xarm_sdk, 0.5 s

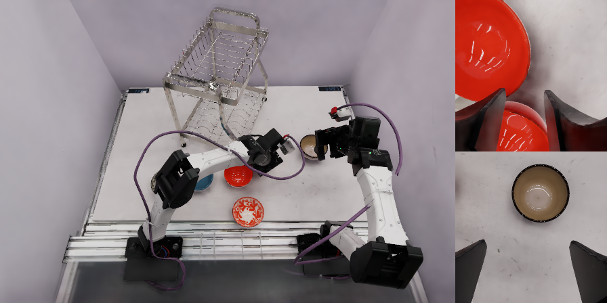R 294 -313 209, 75 17 -64, 27 -96 7, 85. L 285 -89 77, 35 -31 -88, -85 -50 -16, 41. Camera -173 18 949, 52 2 -86, -1 -100 -3
right.set_servo_cartesian([293.8, -313.4, 208.8, 173.5, -50.2, 21.0])
right.set_gripper_position(850)
left.set_servo_cartesian([285.0, -89.5, 76.8, -169.7, -26.0, -64.4])
left.set_gripper_position(406)

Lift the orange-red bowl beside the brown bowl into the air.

left.set_servo_cartesian([288.4, -94.2, 84.5, -168.5, -26.9, -65.0])
left.set_gripper_position(400)
